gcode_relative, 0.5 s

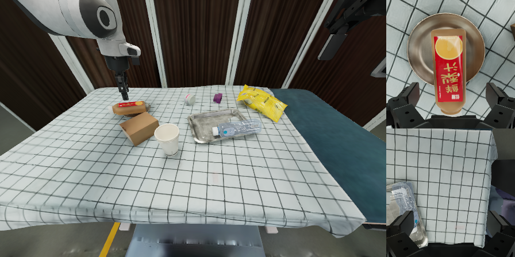R 323 -243 301, -2 0 -100, -100 -1 2, 85. L 601 314 107, -5 12 -99, -92 -39 0, 79. Camera 105 -11 357, 74 4 -67, 4 -100 -2

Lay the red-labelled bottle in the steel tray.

T2 G91 G1 X-1.8 Y6.6 Z-57.3 A-0.5 B-0.1 C1.5 S78.5
